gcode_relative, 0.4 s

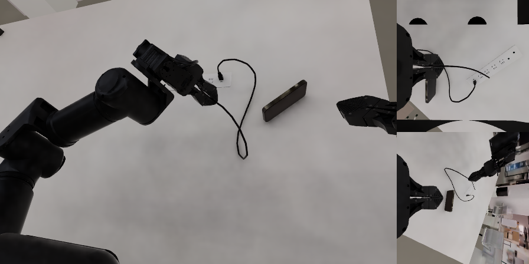R 429 -321 215, 53 58 -62, 73 -68 0, 0. L 519 -9 142, 13 -23 -97, 74 -62 25, 4. Camera 149 -196 714, 40 32 -86, 12 -95 -30

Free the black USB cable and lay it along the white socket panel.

T2 G91 G1 X-9.7 Y26.7 Z8.9 A0.6 B-0.4 C1.2 S0.0
